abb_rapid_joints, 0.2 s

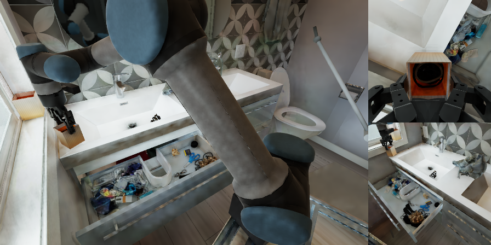R joints -150 -50 70 -110 -90 93, 576 486 115, -1 0 -100, -89 -45 1, 61. Camera -154 398 522, 71 -44 -55, -53 -85 0
MoveAbsJ [-150.2,-49.8,69.7,-109.6,-89.8,92.8], vmax, fine, tool0;
g_MoveTo 60.5;

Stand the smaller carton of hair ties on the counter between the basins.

MoveAbsJ [-150.2,-50.1,69.3,-109.0,-89.8,92.8], vmax, fine, tool0;
g_MoveTo 60.6;
